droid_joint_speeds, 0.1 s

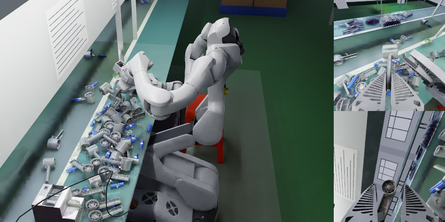R joints -54 -52 -101 -127 106 78 7, 264 -58 218, 95 26 16, 23 -25 -94, 77. L joints 14 64 65 -135 -135 44 59, 246 40 220, 51 -37 -78, -50 -86 7, 11. Base. Camera -227 1626 1234, 11 -82 -56, -99 -13 0

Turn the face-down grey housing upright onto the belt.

[-0.07, 0.17, 0.07, 0.12, 0.06, 0.07, 0.05, 0.35, 0.01, 0.00, -0.02, 0.00, 0.00, 0.00, 0.00, 1.00, 0.000, 0.000, 0.00]
